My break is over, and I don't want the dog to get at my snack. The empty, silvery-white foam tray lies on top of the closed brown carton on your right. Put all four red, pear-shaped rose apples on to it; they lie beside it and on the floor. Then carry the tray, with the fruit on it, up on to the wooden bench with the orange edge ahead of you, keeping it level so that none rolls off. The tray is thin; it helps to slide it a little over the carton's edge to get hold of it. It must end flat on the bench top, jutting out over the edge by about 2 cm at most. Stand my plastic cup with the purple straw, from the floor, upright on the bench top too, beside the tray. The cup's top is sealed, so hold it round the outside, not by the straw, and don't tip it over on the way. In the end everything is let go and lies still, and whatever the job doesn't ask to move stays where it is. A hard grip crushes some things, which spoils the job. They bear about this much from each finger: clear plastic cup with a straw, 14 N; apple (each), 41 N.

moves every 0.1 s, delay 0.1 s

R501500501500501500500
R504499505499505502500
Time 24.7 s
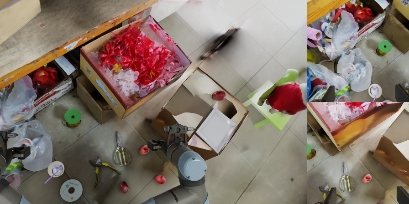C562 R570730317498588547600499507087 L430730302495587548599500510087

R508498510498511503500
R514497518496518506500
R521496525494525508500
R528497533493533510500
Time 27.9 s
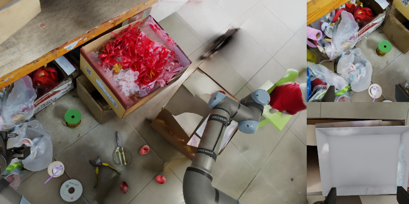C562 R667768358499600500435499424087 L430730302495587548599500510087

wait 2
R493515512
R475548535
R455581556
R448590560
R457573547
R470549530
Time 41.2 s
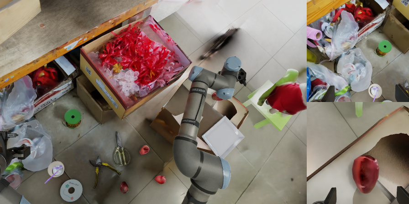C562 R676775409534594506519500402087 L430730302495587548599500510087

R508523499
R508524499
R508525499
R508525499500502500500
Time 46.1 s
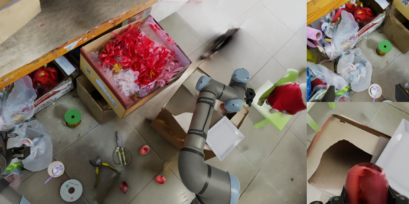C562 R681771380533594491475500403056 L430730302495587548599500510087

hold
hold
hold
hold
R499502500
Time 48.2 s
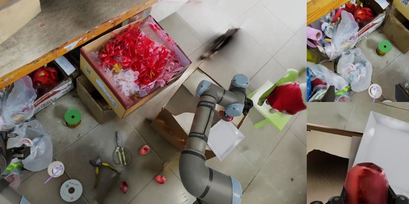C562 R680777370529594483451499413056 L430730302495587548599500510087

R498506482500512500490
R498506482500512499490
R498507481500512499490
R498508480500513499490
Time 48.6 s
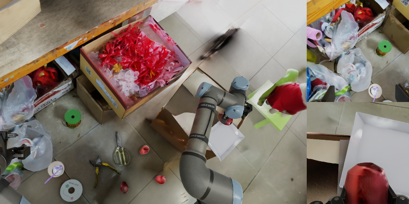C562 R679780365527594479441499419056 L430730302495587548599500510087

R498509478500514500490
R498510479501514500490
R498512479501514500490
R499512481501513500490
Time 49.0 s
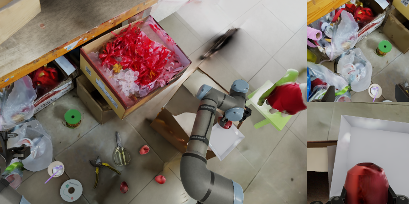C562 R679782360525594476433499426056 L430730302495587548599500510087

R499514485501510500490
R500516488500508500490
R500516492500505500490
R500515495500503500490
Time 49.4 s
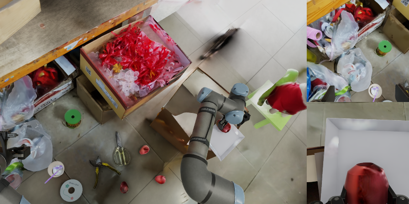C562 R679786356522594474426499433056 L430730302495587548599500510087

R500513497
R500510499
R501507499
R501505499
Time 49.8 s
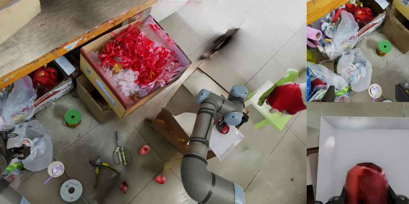C562 R678789355522594474425499434056 L430730302495587548599500510087

R501503499501501500518
R501502499501501500518
R501501500500501500518
R500500500500500500518
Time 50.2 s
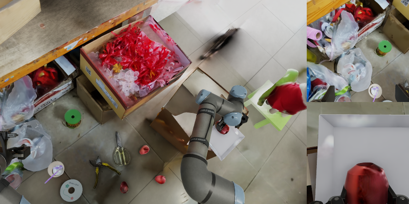C562 R679790355522594474424499435056 L430730302495587548599500510087

R500500500500500500517
hold
hold
hold
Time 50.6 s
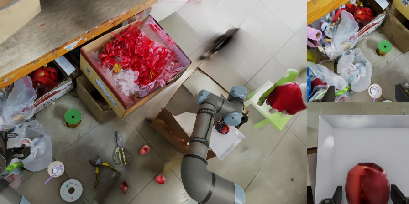C562 R679790355522594474424499435073 L430730302495587548599500510087

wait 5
R500494500
R499489501
R497476500
R495464498
R490452489
R485444479
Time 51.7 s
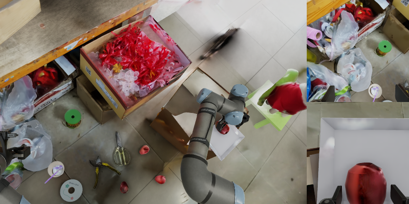C562 R678786355521594473424499435073 L430730302495587548599500510087

R480443463500500500515
R476443450500500500515
R473446440500500500515
R472448434500500500515
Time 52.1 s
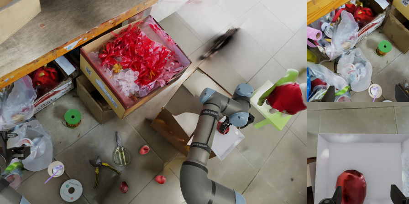C562 R675774349522594474424499435073 L430730302495587548599500510087

R473452435501500500505
R475457438
R480466449
R484473460
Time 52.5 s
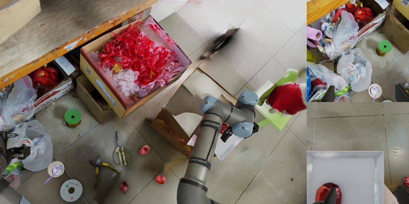C562 R668761332522594474425499434088 L430730302495587548599500510087

R490482473
R494489484
R497494491
R498497495
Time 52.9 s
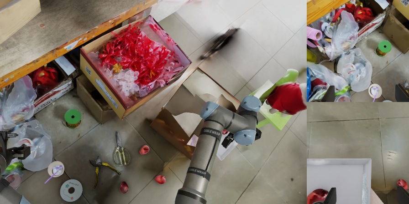C562 R666756325522594474425499434088 L430730302495587548599500510087

R499498497
R500499498
hold
hold
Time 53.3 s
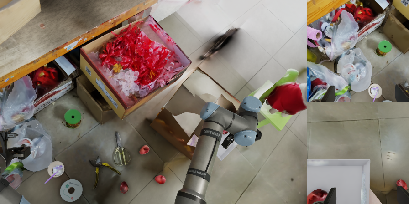C562 R665756324522594474425499434088 L430730302495587548599500510087

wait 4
R498502499
R493507495500499501500
R485515488501496502500
R475524481502494503500
R465535472503491504500
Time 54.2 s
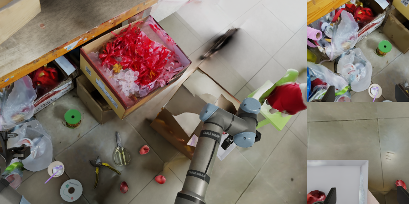C562 R664757322521594475425499434088 L430730302495587548599500510087

R457545463503489505500
R450555454504487506500
R445563446504485507500
R441569440505484507500
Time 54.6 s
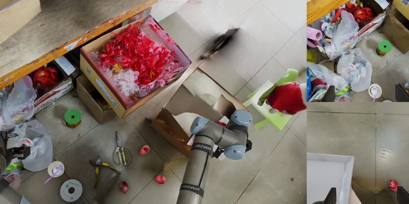C562 R655767314519596478431498428088 L430730302495587548599500510087

R440573436505484507500
R442574435505484507500
R445571437505486506500
R451565442504487505500
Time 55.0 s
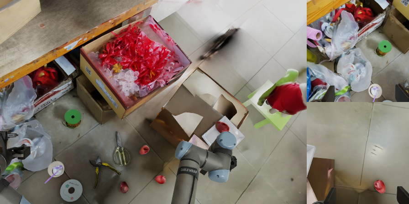C562 R642784298516598484441496419088 L430730302495587548599500510087

R460555451503489504500
R470541463502492503500
R481527476502495502500
R489516486501497501500
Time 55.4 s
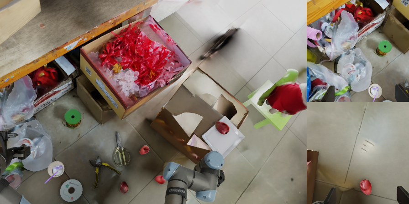C562 R632797285513598488449497414088 L430730302495587548599500510087

R494508493
R497504497
R498502499
R499501500
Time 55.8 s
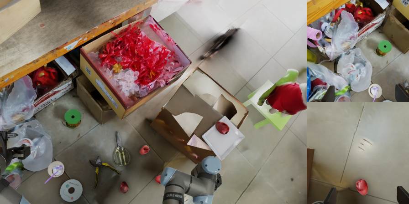C562 R630800283513599489451497413088 L430730302495587548599500510087

hold
R500503503
R499511508501498501500
R497525515501497502500
R495542523501495503500
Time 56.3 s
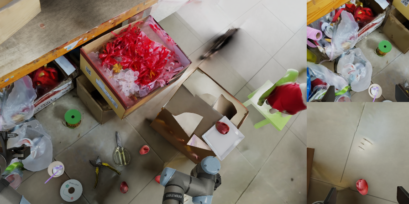C562 R630801283513599490451497413088 L430730302495587548599500510087

R491558529502493504500
R487573532502491504500
R483584531503489505500
R478591527503488505500
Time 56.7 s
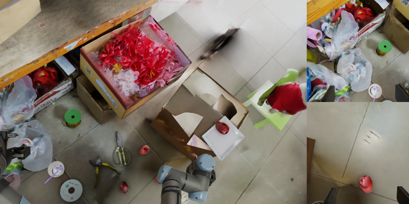C562 R628814290510599492456497410088 L430730302495587548599500510087

R474594521504487506500
R470593514504487506500
R468588506504487506500
R467581499503488506500
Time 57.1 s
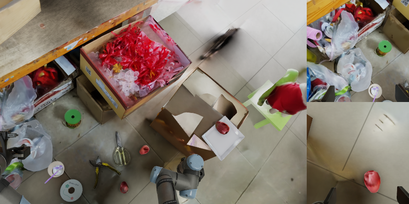C562 R622836296506600496466498406088 L430730302495587548599500510087

R468571494503488505500
R471559490503490505500
R476546489502491504500
R482533491502494503500
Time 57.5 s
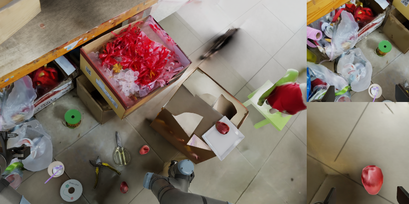C562 R614854295502600499476499403088 L430730302495587548599500510087

R489521493501496502500
R494512496
R497506498
R499503499
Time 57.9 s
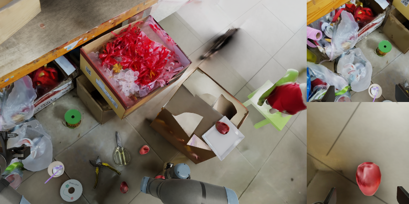C562 R611860293500600500479500402088 L430730302495587548599500510087

hold
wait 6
R499504499
R498508497500499500500
R497514497
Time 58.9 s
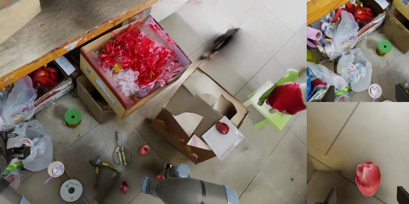C562 R611861292500600500480500402088 L430730302495587548599500510087

R496518496
R496521496500498500500
R496518496
R497519497
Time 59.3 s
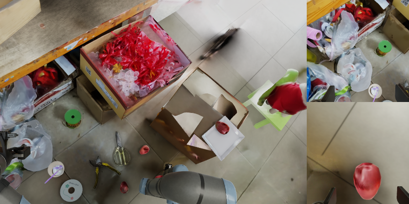C562 R610865292500600500481500402088 L430730302495587548599500510087

R498520497
R498522498
R498521498
R499521499
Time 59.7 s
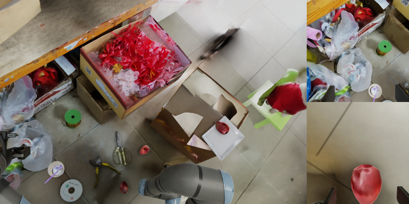C562 R610869291500600500482500402088 L430730302495587548599500510087

R499521500
R499516500
R499512500
R499507500500499500460
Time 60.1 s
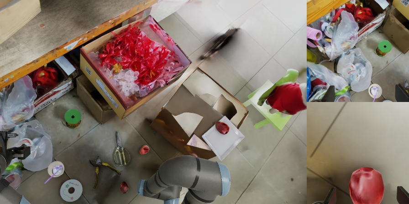C562 R610874291500600500482500402088 L430730302495587548599500510087

R500504500500499500460
R500502500500499500460
hold
R500500500500500500460
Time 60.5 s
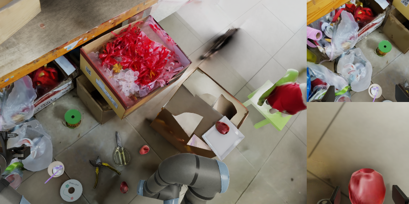C562 R609876291500600500482500402070 L430730302495587548599500510087

R500500500500500500460
R500500500500500500460
R500500500500500500460
R500500500500500500460
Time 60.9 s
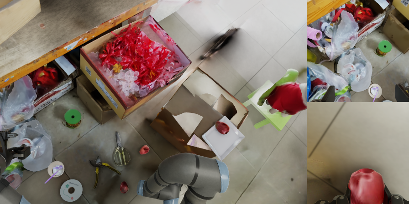C562 R609876291500600500483500402045 L430730302495587548599500510087

R500500500500500500460
R500500500500500500460
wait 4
R500494500
R500488500
R501472500
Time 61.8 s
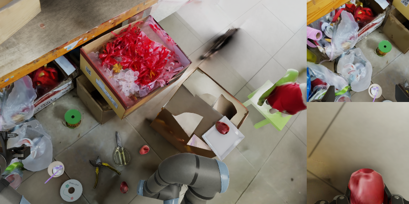C562 R609876291500600500483500402045 L430730302495587548599500510087

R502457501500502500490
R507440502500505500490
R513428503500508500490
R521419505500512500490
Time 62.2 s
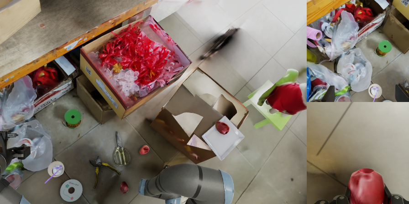C562 R610867291500600499481499402045 L430730302495587548599500510087

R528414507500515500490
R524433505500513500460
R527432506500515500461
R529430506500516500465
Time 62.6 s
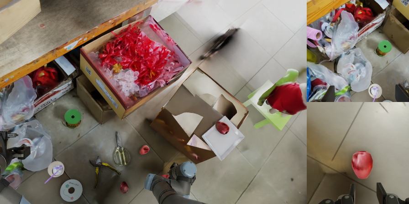C562 R615848293499600499471499404033 L430730302495587548599500510087

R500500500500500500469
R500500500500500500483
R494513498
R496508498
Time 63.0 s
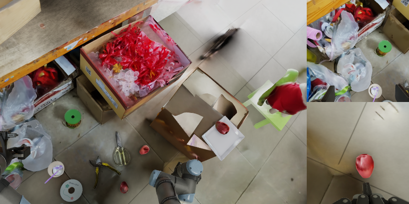C562 R618841294499600499465499406001 L430730302495587548599500510087

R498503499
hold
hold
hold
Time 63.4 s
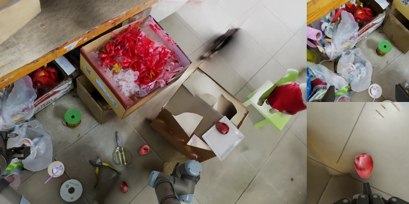C562 R618842294499600499467499406001 L430730302495587548599500510087

R500503499500500500540
R500506499500499500540
R500512499500499500540
R500517499500498500540
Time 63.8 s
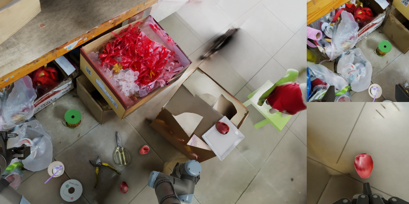C562 R618843294499600499467499406006 L430730302495587548599500510087

R501517499500498500540
R501519499500497500540
R501521498500497500540
R501522498500497500540
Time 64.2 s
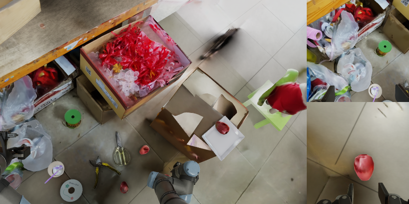C562 R618847293499600499469499405044 L430730302495587548599500510087

R501521498500498500540
R501521498500498500528
R501522498500498500515
R501523498500497500508
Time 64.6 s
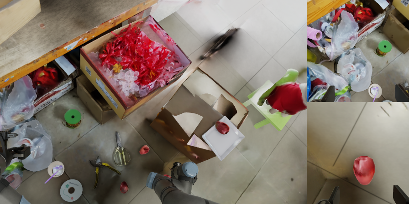C562 R618852293499600499471499404079 L430730302495587548599500510087

R501521498
R501521498
R501522498500498500500
R501523498500498500500
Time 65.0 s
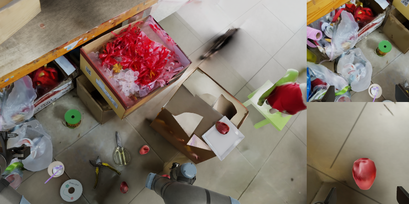C562 R618858293499600499473499404087 L430730302495587548599500510087

R501521498
R501521499500498500500
R501522499
R501523499500498500500
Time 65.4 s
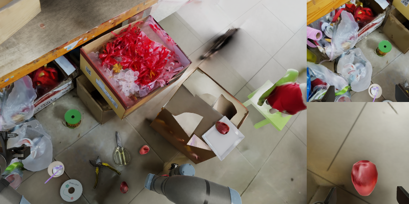C562 R618862292499600499474499403087 L430730302495587548599500510087

R501521499
R501522500
R501522500
R501523500
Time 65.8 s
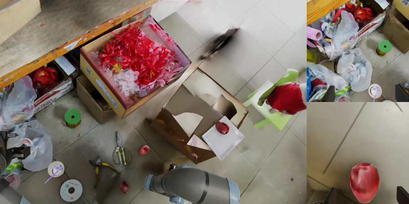C562 R618868292499600499476499403087 L430730302495587548599500510087

R501519500
R501519500
R501519500
R500515501
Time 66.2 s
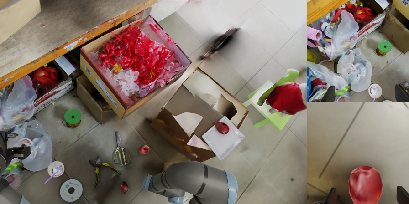C562 R618873292499600499476499403087 L430730302495587548599500510087

R500511501
R500507501501500500460
R500504501501500500460
R501502501501500500460
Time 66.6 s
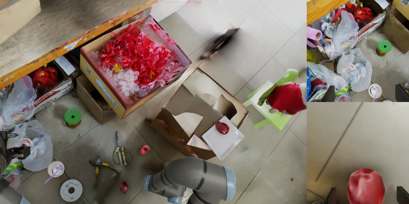C562 R618876292499600499476499403087 L430730302495587548599500510087

hold
R501500500500500500460
R501500500500500500460
R500500500500500500460
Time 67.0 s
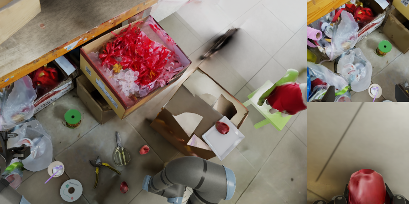C562 R618877292499600500476500403050 L430730302495587548599500510087

R500500500500500500460
R500500500500500500460
R500500500500500500460
R500500500500500500460
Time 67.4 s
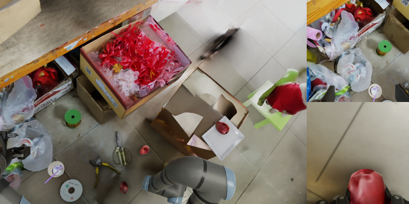C562 R618877292499600500476500403045 L430730302495587548599500510087

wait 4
R500494500
R500488500
R501472500
R501457500500501500490
R505440501500504500490
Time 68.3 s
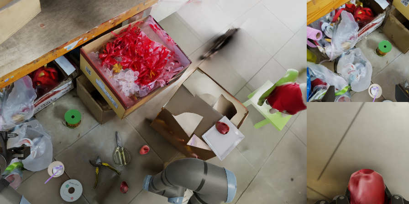C562 R618874292499600500476500403045 L430730302495587548599500510087

R508427502500507500490
R514417503500511500490
R518412504500515500490
R515431503500512499490
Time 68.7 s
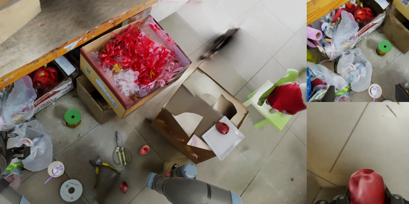C562 R620861293499600500473499404045 L430730302495587548599500510087

R517429503500514499490
R519427504500515499490
R522420505500517500490
R524413506500519500490
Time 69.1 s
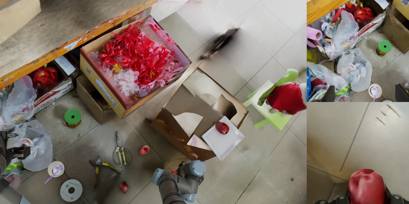C562 R624840294499600499460499408045 L430730302495587548599500510087

R519432504500515500490
R519429504500516500490
R520427504500516500490
R522420505500518500490
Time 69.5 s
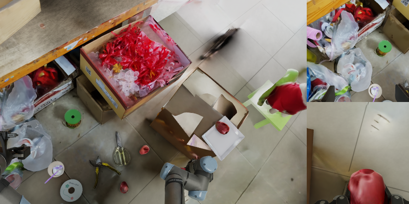C562 R629822295499600499448499415045 L430730302495587548599500510087

R524413505501519500490
R518432504501515500490
R519430505501515500490
R521429506500515500490
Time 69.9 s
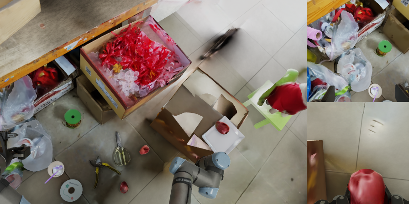C562 R634806297499600499437499422045 L430730302495587548599500510087

R528426512500515500490
R534425518500514500490
R543429527500510499490
R550435535500507499490
